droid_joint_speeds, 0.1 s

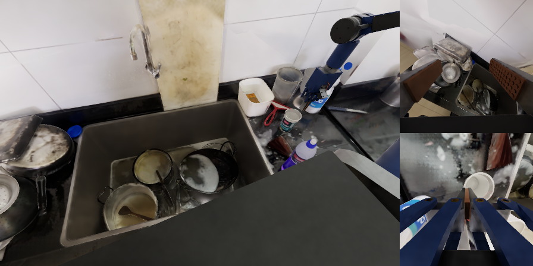R joints -29 -7 -103 -68 -55 17, 369 -634 137, 0 8 -100, 14 99 8, 0. L joints -96 -74 -146 105 -129 152, 328 520 484, 80 -2 -60, 28 -88 40, 75. Torso joints 238. Base. Head -21 55. Camera 17 -23 730, 54 -21 -81, -38 -93 -1

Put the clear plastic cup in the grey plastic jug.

[0.00, -0.01, 0.00, 0.00, 0.00, 0.00, 1.00, 0.00, 0.00, 0.00, 0.00, 0.00, 0.00, 0.00, 0.000, 0.000, 0.000, 0.00, 0.00, 0.00]
